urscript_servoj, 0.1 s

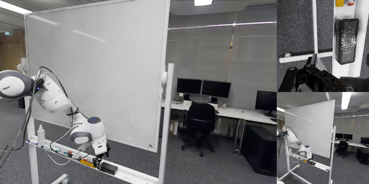R joints -18 13 -6 -136 32 162 37, 512 -231 91, 29 1 -96, 96 0 29, 88. Camera -180 -734 713, 91 38 -17, 39 -92 5
servoj([-0.3114, 0.2297, -0.0965, -2.3818, 0.5633, 2.8361, 0.6492])
rq_move(0)

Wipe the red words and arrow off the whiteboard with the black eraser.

servoj([-0.3221, 0.1978, -0.0828, -2.4090, 0.5730, 2.8564, 0.6312])
rq_move(1)
